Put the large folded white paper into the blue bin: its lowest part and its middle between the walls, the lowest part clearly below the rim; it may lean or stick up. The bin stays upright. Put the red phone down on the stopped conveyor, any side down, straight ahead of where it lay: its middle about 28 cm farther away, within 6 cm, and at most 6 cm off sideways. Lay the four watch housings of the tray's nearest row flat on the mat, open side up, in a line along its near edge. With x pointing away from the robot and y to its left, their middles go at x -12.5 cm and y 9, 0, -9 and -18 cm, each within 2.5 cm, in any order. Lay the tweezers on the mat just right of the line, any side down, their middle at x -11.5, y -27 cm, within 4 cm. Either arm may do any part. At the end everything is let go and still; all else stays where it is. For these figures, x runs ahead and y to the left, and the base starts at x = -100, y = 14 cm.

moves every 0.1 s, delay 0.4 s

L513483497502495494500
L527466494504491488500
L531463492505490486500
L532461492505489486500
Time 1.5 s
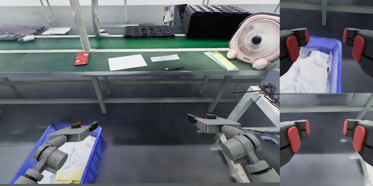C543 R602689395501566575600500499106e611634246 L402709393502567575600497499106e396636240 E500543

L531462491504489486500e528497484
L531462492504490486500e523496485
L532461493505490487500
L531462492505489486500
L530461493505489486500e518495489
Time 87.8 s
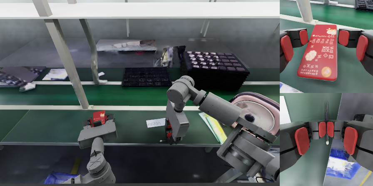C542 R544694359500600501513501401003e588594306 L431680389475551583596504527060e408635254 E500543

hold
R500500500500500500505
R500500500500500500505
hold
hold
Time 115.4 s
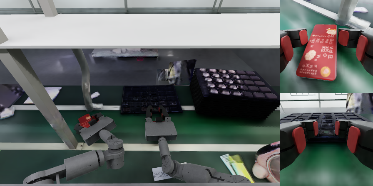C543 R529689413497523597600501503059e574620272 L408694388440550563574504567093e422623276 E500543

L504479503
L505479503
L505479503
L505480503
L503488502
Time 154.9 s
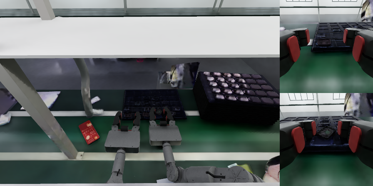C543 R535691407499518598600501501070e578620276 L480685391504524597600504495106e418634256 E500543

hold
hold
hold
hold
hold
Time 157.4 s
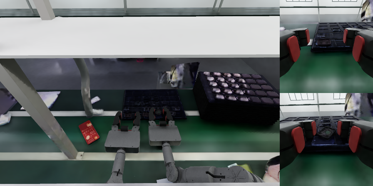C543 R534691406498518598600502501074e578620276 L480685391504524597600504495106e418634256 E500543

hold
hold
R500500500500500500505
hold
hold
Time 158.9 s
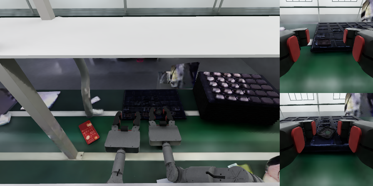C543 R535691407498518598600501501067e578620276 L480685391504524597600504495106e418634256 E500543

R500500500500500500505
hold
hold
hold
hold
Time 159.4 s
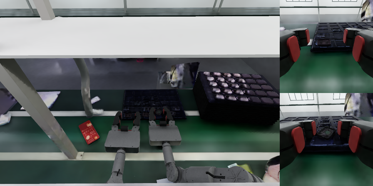C543 R535691407498518598600501501068e578620276 L480685391504524597600504495106e418634256 E500543

hold
hold
hold
R500500501500500500460
R500500501500500500460
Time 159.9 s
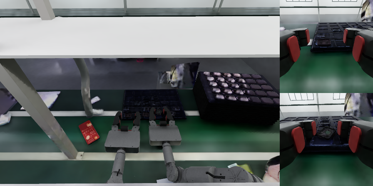C543 R535691407499518598600501501073e578620276 L480685391504524597600504495106e418634256 E500543

R500501501500500500465
R500500503
R500500504499500500489
R500500505499500500495
R500499505e493501494
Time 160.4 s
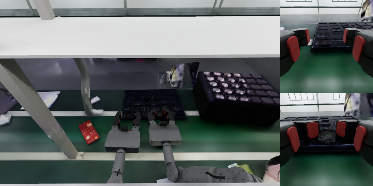C543 R535691407499518598600501501022e578620276 L480685391504524597600504495106e418634256 E500543

R500500503e493502493
R500500502e493500496
Re494499499
R499497501e498496504
R499495501e501495508
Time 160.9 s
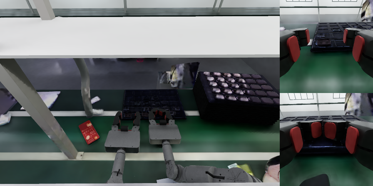C543 R535692409499519598600502501002e577620275 L480685391504524597600504495106e418634256 E500543

R501490500
R501486499
R502479500
R501476500
R501486500e506492511
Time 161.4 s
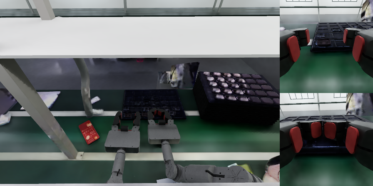C543 R533691408498520598600502502002e579619278 L480685391504524597600504495106e418634256 E500543

R501495501
R501499501
R500499501
hold
R505499496500500500520
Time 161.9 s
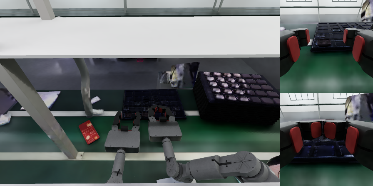C543 R534682408498519598600502502002e586615286 L480685391504524597600504495106e418634256 E500543

R509499492500500500520
R511498492501501500519
R513499492501501500495
R508498495
R508499494500500500522
R511498492500500500524
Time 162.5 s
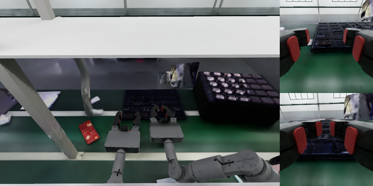C543 R537682406499519598600502501025e589615287 L480685391504524597600504495106e418634256 E500543

R512498492
R511499491500500499507
R508499494
R509498494500500500523
R510498492500500500532
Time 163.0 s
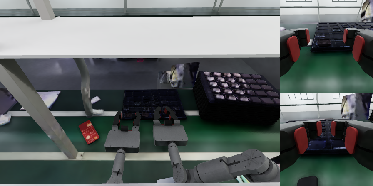C543 R541683401498519598600503501043e593615287 L480685391504524597600504495106e418634256 E500543

R512499491
R511499491
R508499494
R508499495500500500527
R509499494500500500525
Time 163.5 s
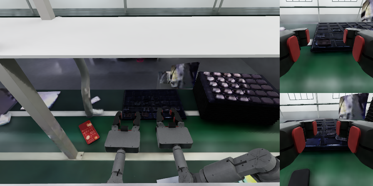C543 R547682397498519598600502501068e600615288 L480685391504524597600504495106e418634256 E500543

R509498493500501500505
R507498494
R507499495
R507500495
R505500496
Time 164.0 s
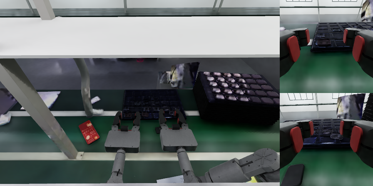C543 R551681393499519598600502501088e604615288 L480685391504524597600504495106e418634256 E500543

R505499497500500500520
R505499497500500500525
R504499497500500499505
R503499497
R504500497
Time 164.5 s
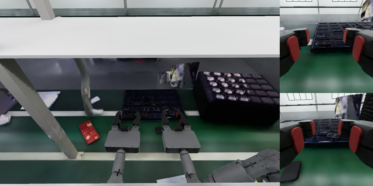C543 R554681391499519598600502500102e607615288 L480685391504524597600504495106e418634256 E500543

R504500498
R504499498
R503499497
R503499498
R504499498
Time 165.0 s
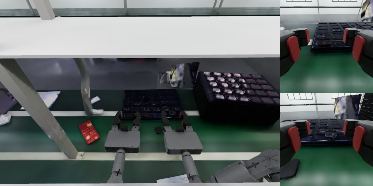C543 R556681389499519598600502500106e609615287 L480685391504524597600504495106e418634256 E500543

R504500497
R503500497
R503500498
R503499498
R502500499
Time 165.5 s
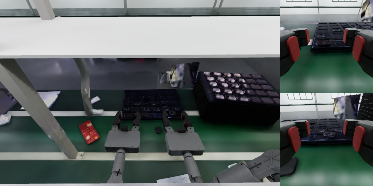C543 R558681388499519598600502500106e610615287 L480685391504524597600504495106e418634256 E500543

hold
hold
hold
R501502505500503500500
R501504511500506500500
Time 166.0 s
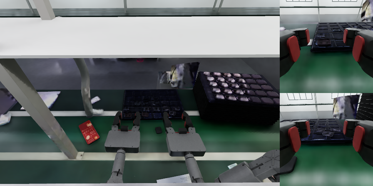C543 R558681387499519598600502500106e610616287 L480685391504524597600504495106e418634256 E500543

R501505513500506500500
R499506512500506501500
R501505508499504501500
R500504507499504500500
R501503509500505500500
R499504509500505500500
R500504508500504500500
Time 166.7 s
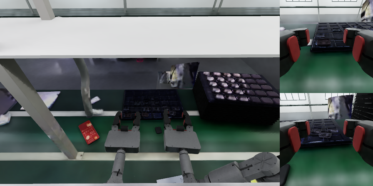C543 R560683392509519598600501491106e602617286 L480685391504524597600504495106e418634256 E500543

R500504507500504500500
R500503507500503500500
R499503505500502500500
R500503504500502500500
R500504504500502501500
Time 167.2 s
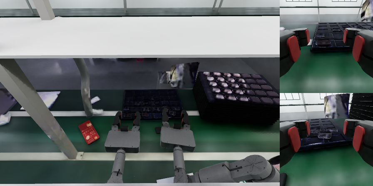C543 R561685398517519597598501482106e593618284 L480685391504524597600504495106e418634256 E500543

R500503503
R500503503500502500500
R500503503e487502493
R499503502
R499504502
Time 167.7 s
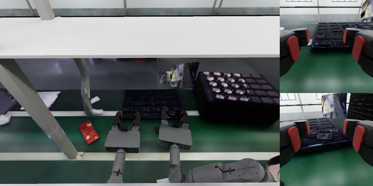C543 R561686400520519596598502479106e587619281 L480685391504524597600504495106e418634256 E500543

R501503503
R500503502
R500503502
R500504502
R500504502
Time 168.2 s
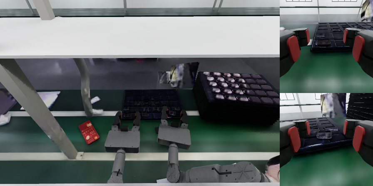C543 R561688401522519596597502477106e584620279 L480685391504524597600504495106e418634256 E500543

R500504501
R500503501
hold
hold
hold
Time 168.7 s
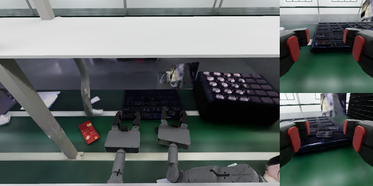C543 R561690402522519596597501477106e582620277 L480685391504524597600504495106e418634256 E500543

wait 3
R497501501
R495502502
R496502502e488501492
Re493500495
R499500499500501500460
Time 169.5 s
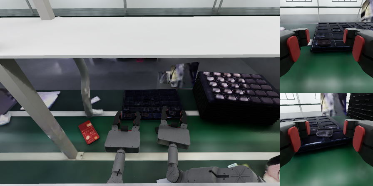C543 R561690403522519596597501477106e581621276 L480685391504524597600504495106e418634256 E500543

R500500500500501500460
R499500500500500500460
R500500500500500500460
R500500500500500500460
R500500500500500500483
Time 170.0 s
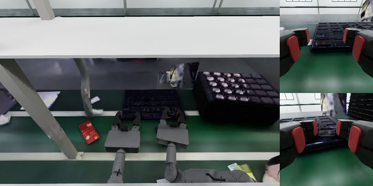C543 R559691403523519596597501477058e577621274 L480685391504524597600504495106e418634256 E500543

R501499500500500500491
R500500500500500500491
R500500500500500500491
R500498500
R500497500
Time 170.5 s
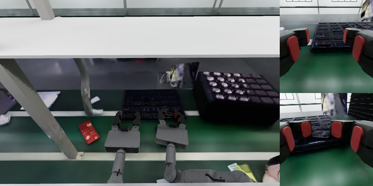C543 R559691403522519596597502477020e577621273 L480685391504524597600504495106e418634256 E500543

R500493499
R500490498
R500480495
R498473491
R500482495
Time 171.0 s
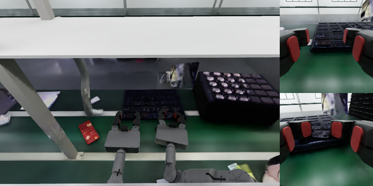C543 R558691402522520595597502477020e579620276 L480685391504524597600504495106e418634256 E500543

R502493500
hold
hold
hold
R500500497e502501499
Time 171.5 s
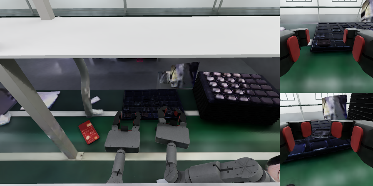C543 R558682400522519596597502477020e586618282 L480685391504524597600504495106e418634256 E500543

R497502488500497498491e505503498
R493503477501495496491e511505497
R491505465501493495491e514508494
R491505454500491496491e521509494
R493504444500491496491e525509492
R497502436500491497491e525510489
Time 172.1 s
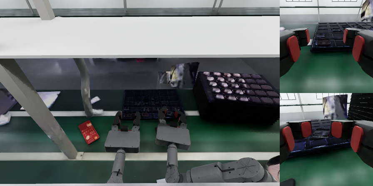C543 R557683397520519596598500479020e588619282 L480685391504524597600504495106e418634256 E500543

R501501430498491499491e528510488
R507496430497492501491e529508488
R516492432496495502491e529508487
R522489436495497503491e527507485
R526487445495499504491e525505486
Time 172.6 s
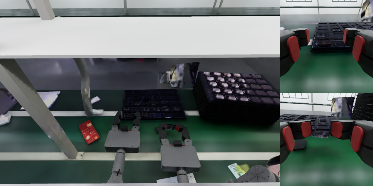C543 R553685364504519598600494498020e600624276 L480685391504524597600504495106e418634256 E500543

R528487455495501504491e521504487
R526488465496502503491e517503489
R521491475497502502491e512502491
R513494486e508501495
R505497495e503500498
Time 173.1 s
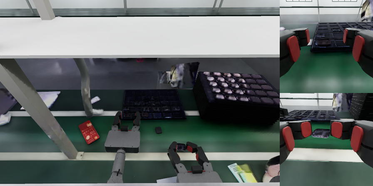C543 R565680333497527596600500503020e614627270 L480685391504524597600504495106e418634256 E500543

hold
hold
hold
hold
R504502497e503501496
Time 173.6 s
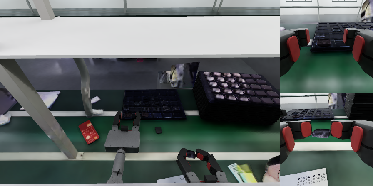C543 R571677325499530595600502501021e619629266 L480685391504524597600504495106e418634256 E500543

R513507486502501501491e510505482
R523512470504501501491e518510463
R528514453504498500491e525509448
R528513440505494499491e529504440
R522510428504490499491e530498436
R515509419501487499491e529491437
R508504422499485500491e526486446
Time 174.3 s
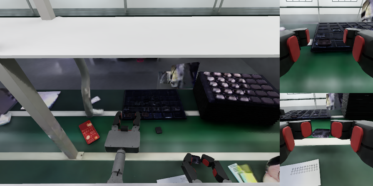C543 R579681314498525597600502501021e625630253 L480685391504524597600504495106e418634256 E500543

R504501435498487500491e520486460
R502500459498492501491e511490476
R501501483499497500491e505496491
R500500497
hold
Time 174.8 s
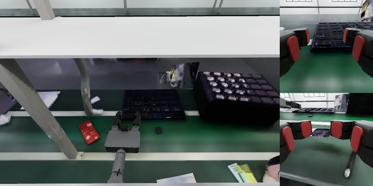C543 R584688277478523595597500522021e634631228 L477688394505524597600504494106e414637260 E500543

hold
hold
R498502501 L499501503
R496505501 L497503505501500500500
R496505501 L496503506
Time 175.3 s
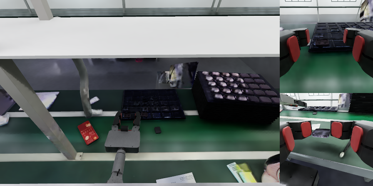C543 R584688274475523594597501525021e636629223 L477688394505524597600504494106e414637260 E500543

R497505501 L497502506e505499497
R497504502e503497495 L498501506501500500500e506500495
R497504501e504496495 L498500505
R498504500 L498502503
R498504500 L498501504501500500500
R499503501 L498501504
